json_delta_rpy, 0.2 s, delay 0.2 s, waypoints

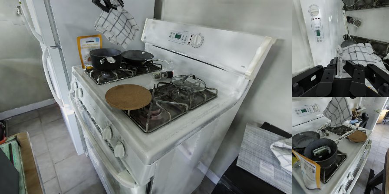R 524 210 345, 75 18 -64, -66 3 -75, 12. Camera 218 -366 341, 54 65 -53, 79 -61 6

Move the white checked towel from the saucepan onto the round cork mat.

{"arm": {"position": {"x": 13.1, "y": -98.1, "z": -30.0}, "rotation": {"roll": -0.1, "pitch": 0.2, "yaw": -7.2}, "grip": 0.00}}
